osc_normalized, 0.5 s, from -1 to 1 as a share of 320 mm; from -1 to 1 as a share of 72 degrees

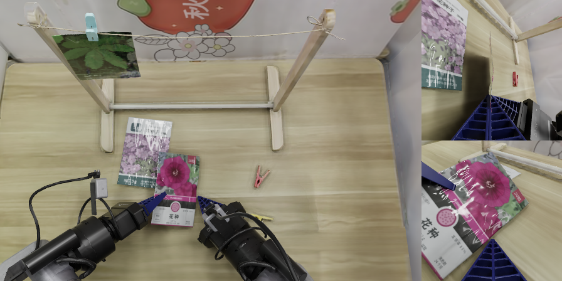R 278 -50 8, 69 55 -47, 63 -78 1, 0. L 292 37 57, 54 -72 -44, -9 -57 82, 2. Camera 215 -70 954, 21 -2 -98, -7 -100 0

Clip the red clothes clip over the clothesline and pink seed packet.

[0.016, -0.188, 0.143, 0.173, 0.327, -0.035, 0.72, 0.059, -0.013, 0.179, -0.134, -0.182, -0.005, 1.00]
